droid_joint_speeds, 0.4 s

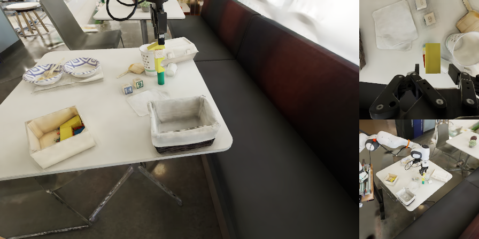R joints -14 50 -10 -65 7 115 33, 713 -270 181, -1 -1 -100, 84 55 -2, 60. Camera 114 -511 408, 70 18 -69, 28 -96 2

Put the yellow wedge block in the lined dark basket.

[0.00, 0.00, 0.00, 0.00, -0.01, -0.03, -0.03, 0.33]
